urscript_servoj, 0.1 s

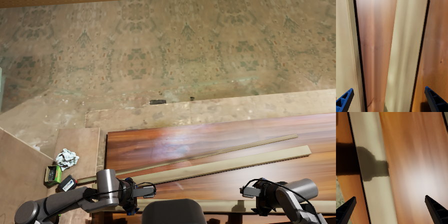R joints 47 -74 -43 -130 88 -77 26, 182 -393 156, 7 20 -98, 97 -23 2, 86. L joints -44 61 -41 -143 -105 -89 -84, 225 119 155, 2 -25 -97, -100 -6 -1, 86. Camera 78 -26 1253, 45 -2 -89, -8 -100 -2
servoj([0.8246, -1.2928, -0.7582, -2.2661, 1.5357, -1.3483, 0.4505]) # right
rq_move(38) # right
servoj([-0.7745, 1.0719, -0.7089, -2.4875, -1.8391, -1.5453, -1.4722]) # left
rq_move(38) # left

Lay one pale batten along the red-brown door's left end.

servoj([0.8597, -1.3187, -0.7594, -2.2844, 1.5564, -1.3590, 0.4358]) # right
rq_move(40) # right
servoj([-0.8713, 1.0428, -0.8043, -2.4724, -1.8212, -1.5490, -1.4885]) # left
rq_move(40) # left
